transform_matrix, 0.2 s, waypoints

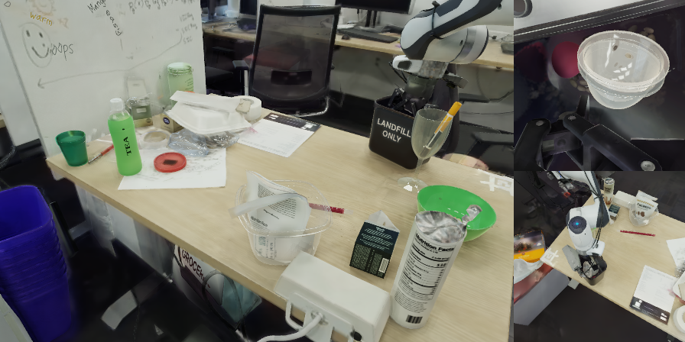R 673 -397 100, 6 7 -100, -96 29 -4, 90. Camera 255 512 522, 64 -55 -53, -64 -77 2
matrix: -0.286 -0.956 0.061 0.673 -0.955 0.290 0.068 -0.397 -0.082 -0.039 -0.996 0.100; gripper: 0.090

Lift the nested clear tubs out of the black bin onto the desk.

matrix: -0.283 -0.954 0.096 0.688 -0.955 0.290 0.069 -0.402 -0.094 -0.073 -0.993 0.074
